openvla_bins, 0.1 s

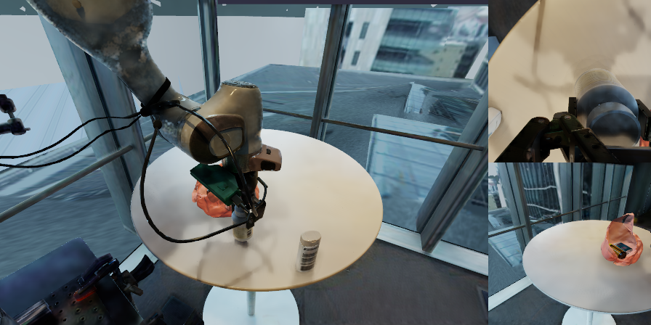R -3 145 622, 1 85 53, -63 -40 66, 57. Camera 548, -1 -85 -53

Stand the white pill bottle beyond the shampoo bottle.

128 128 128 128 128 128 49
